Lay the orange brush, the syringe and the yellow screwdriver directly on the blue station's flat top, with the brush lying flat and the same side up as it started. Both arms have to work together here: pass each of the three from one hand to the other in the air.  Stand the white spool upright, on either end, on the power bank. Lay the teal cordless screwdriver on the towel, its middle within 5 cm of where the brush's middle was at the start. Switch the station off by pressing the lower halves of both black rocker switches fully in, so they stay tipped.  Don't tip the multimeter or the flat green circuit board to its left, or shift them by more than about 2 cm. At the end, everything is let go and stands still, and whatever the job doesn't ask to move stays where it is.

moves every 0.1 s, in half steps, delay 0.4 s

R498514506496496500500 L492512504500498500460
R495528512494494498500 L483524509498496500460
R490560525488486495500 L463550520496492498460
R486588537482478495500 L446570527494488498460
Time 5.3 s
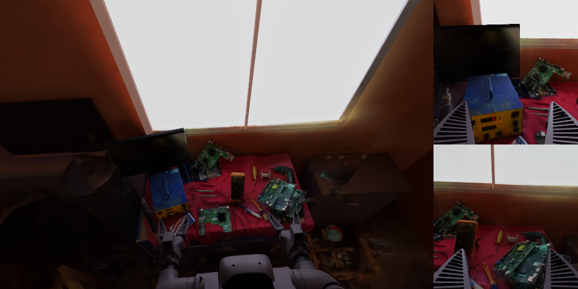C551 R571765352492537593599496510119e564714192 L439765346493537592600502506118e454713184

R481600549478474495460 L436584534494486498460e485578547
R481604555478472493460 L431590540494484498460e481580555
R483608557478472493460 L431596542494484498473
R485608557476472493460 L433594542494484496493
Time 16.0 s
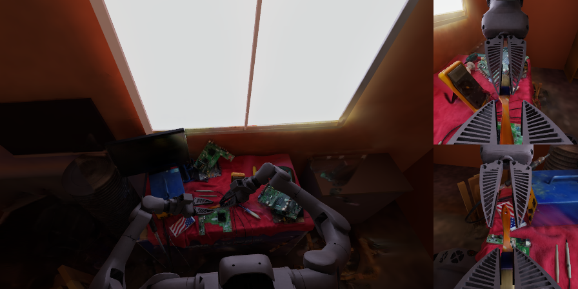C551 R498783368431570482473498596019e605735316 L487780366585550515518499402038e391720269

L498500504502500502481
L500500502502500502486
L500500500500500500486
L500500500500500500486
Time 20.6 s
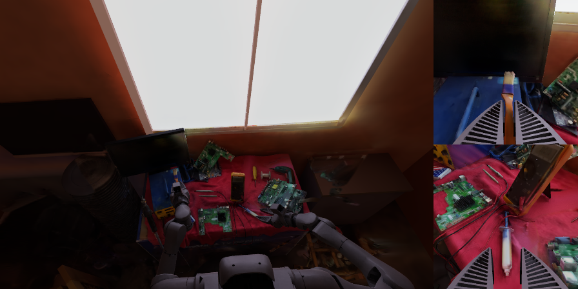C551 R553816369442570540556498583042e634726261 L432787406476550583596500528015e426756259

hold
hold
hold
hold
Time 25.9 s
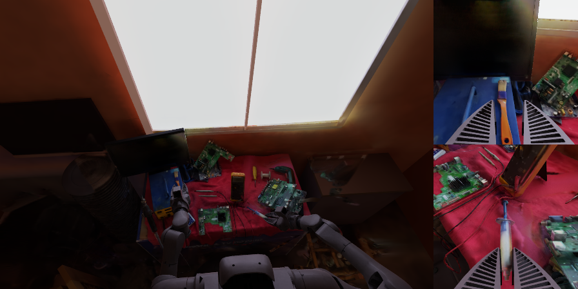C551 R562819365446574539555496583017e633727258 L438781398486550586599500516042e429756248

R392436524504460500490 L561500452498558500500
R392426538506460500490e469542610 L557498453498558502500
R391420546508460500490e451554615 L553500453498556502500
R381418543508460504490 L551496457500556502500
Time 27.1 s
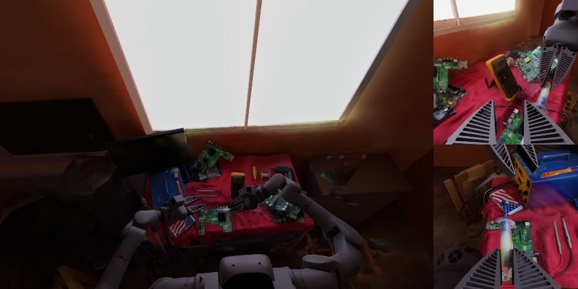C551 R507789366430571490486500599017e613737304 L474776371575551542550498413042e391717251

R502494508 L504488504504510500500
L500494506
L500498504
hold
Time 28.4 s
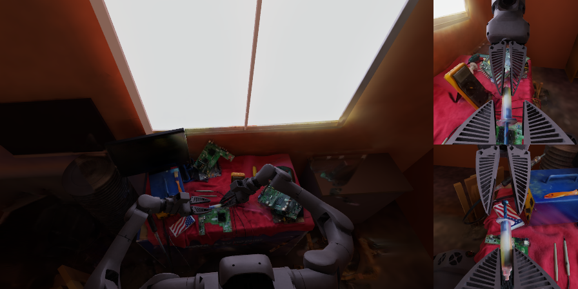C551 R498783368430570484476498597017e607733316 L484775366584551516519499402042e390715268

L508508508
L502502506500500500460
L502500504500500500460
L500500504500498500477
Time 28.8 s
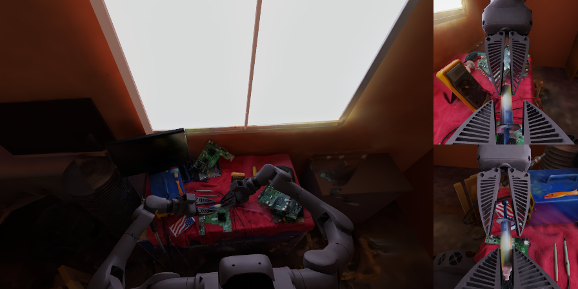C551 R498783368430570484476498597017e607733316 L490782367584551516518500402042e391718272

L500500500500498500484
L500500500500500500484
L500500500500500500484
hold
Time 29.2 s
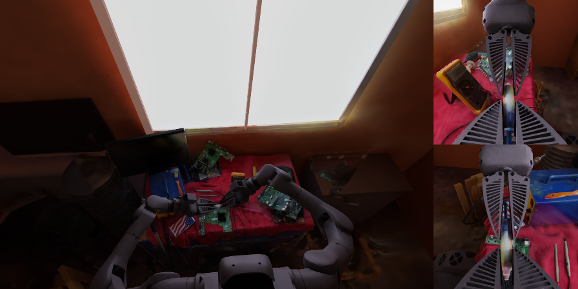C551 R498783368430570484476498597017e607733316 L490783368584551516518500402017e392719272

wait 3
R500500500500500500532
R500500500500500500532
R500500500500500500526
R500500498500500500505
hold
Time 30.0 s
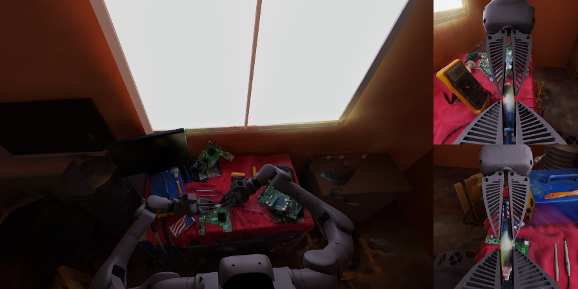C551 R498783368430570484476498597019e607733316 L490783368584551516519500402017e392719272

hold
hold
R510494503
R518486505
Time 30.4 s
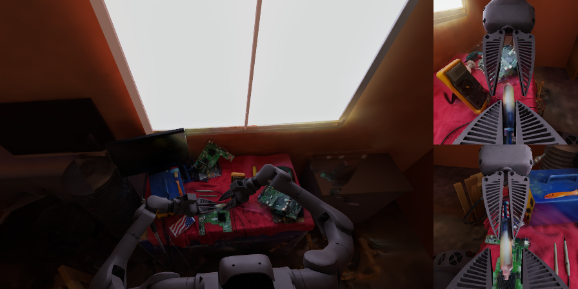C551 R498783368430570484476498597046e608733315 L490783368584551516519500402017e392719272

R541478514500512500500 L488500497
R563476526500522500500e558466475 L478500497
R588500535498536498500e573466452 L454500497500490500490
R603514550498548496500 L434498502500480498490
R607526548496554496500 L422508503496466500490
R608536541494556498500 L417512509494456500490e487462419
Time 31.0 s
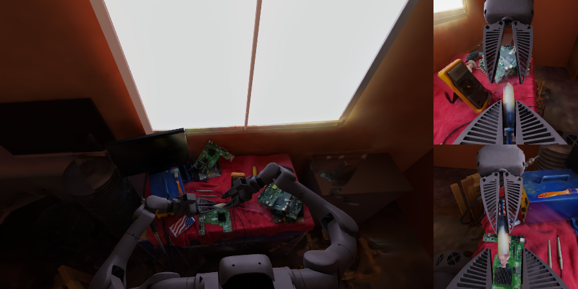C551 R503780371429570488481497598046e612731313 L489783368584551516519501402017e391718271

R608538539494556498500 L418520505494450500490
R608542537492556496500 L418522505492448498490
R604540538494556496500e511516443 L419522507492448496490
R600540540494554498500e495536450 L417516513494448498490
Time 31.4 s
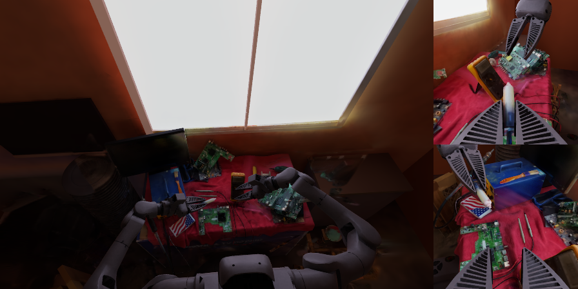C551 R522779383430570514516497599046e625726302 L474779373580550534538503407017e389713261

R566560534490554501495 L419510517496446498490
R547560549492556502495 L419506521496446498490
R522554567496554502500 L416502523498446496490
R503554578496554502500 L414498527500446498490
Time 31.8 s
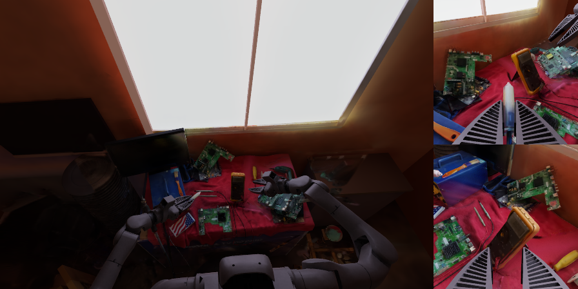C551 R544782396442571541555496584046e629726291 L455780378562551560569502428017e390712244

R489552583498554504500 L414496527500446498490
R483548585498554504500 L418494531500448498490
R481552583498554504500e367544546 L418492533500448496490
R477550587500554504500e369524550 L416488535502446498490e550588531
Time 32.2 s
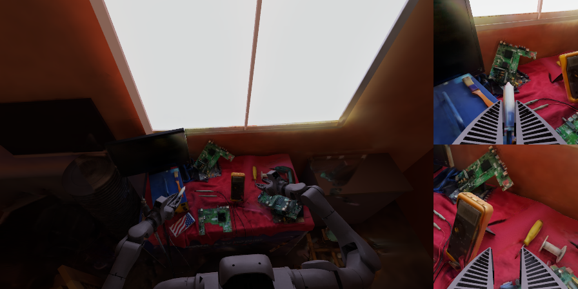C551 R556794409464573558584497555042e618740290 L436780383534551579592501460017e395718233

R485542587500550504500 L424492538502452498490e551586545
R485538581500546504500 L431498542502456496490
R484524561502534504500 L447516543502468498490
R482512539502522504500e426486528 L465530542502482498490
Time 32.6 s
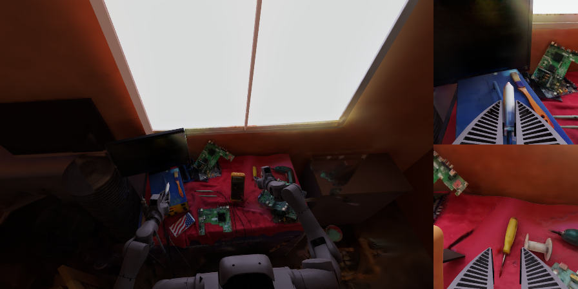C551 R557806427491574567598497517042e592753298 L417780388501552586600501498017e402730234

R489504519500510502500e451492513 L476526531502492500490
R486500507 L487520521
R490498503 L497512512
R496498502 L498502506
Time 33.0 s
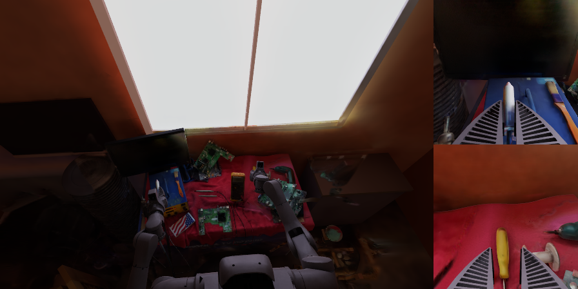C551 R557814440510574567599497488042e572753306 L405783395479552583597501524017e409743243

R498498502
hold
hold
R498506504 L502504502
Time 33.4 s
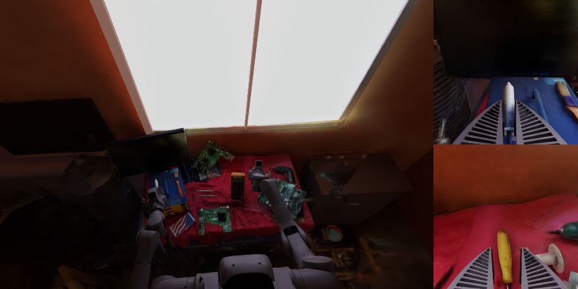C551 R556814442511574566599498485042e567752308 L403787398477551583596500527017e410745246

R500514506 L500508502
R501532512 L502516502
R499544514 L500522500
R503550514500498500500 L500524500
R503552516 L500524498
R507542512e486494507 L502518498
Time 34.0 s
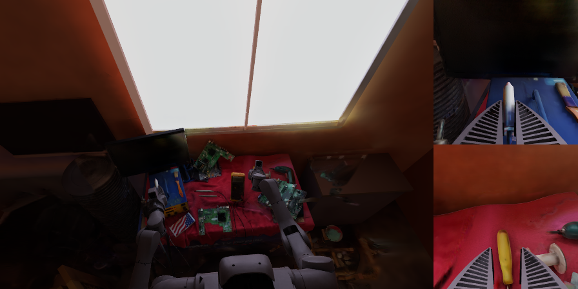C551 R556816443511574566599498485042e567751308 L403788399477551583596501527017e410745246

R504530508e484496503 L502514498
R494518504 L502508498500500498517
R498512504 L500506498500500498517
R498504504502500500460 L500504498500498500515
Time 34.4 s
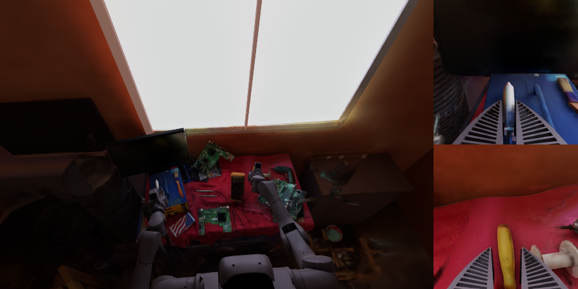C551 R557826446510574566599498487042e566750310 L403791399477551583596501527017e411745246

R496500502502500498460 L498504498
R496500500500500498479
R496502498500500500479
R498500500500500500479
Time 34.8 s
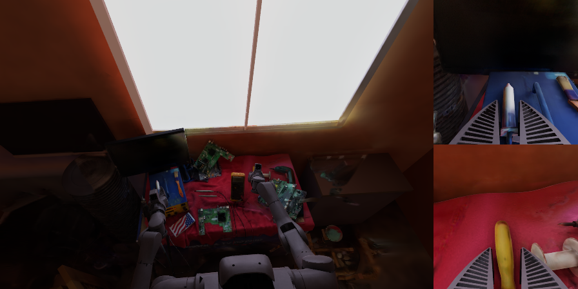C551 R557830446510574566599499486032e564750311 L403792399477551583596500527030e411745246

hold
hold
hold
hold
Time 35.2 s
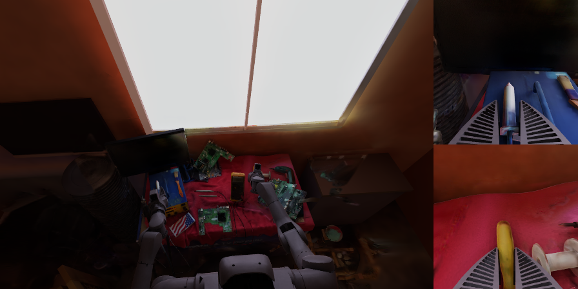C551 R557830447511574567599498486022e564750311 L403793399476551583596500527031e411745246

hold
R500488498 L502488494
R500476496 L505478488
R501450490 L518460475500506498500
R503428486 L528448464498510498500
R506416470500490500490 L554456461498526500517
R513416455500482500490 L573468460498538500517
R528424428500470498490 L589486459498550500510
R536432408500458498490 L599496460498556500500
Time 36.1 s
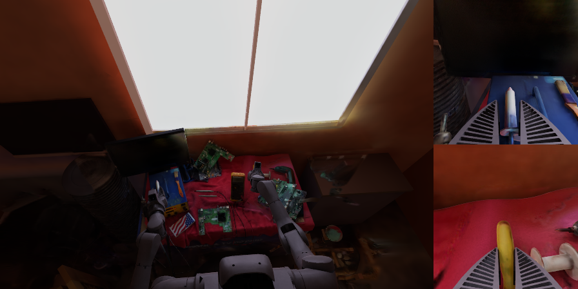C551 R556822446511574567599498486022e566750309 L404786396477550583597500526031e410743242

R544440394498452496490 L597498458498556502500
R551440391498452494490 L595500460498556502500
R530448396500450494490 L592500461498558502500
R512458401500450494490e668424446 L590496461498558502500
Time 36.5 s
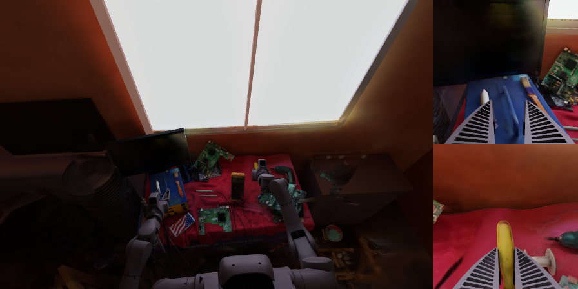C551 R557804436498573568600500503022e577753304 L418779389502550587600500498046e403733233

R475472412498448496490e642412462 L588494463498556502500
R450482425500446494490 L590492465500556502500
R424488431500446494490 L590490465500556500500
R410490436502444496490 L590486469500556500500
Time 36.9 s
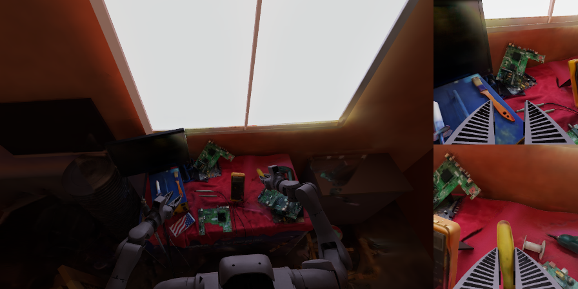C551 R560791415474573563593500538022e605749294 L438778382536550578591500458046e395719232

R403482444504444498490 L586482473502556502500
R405476448504444498490 L584478475504558502500
R401474450504444500490 L575476480504554502500
R401470454504446500490 L567470490506548502500e503510588
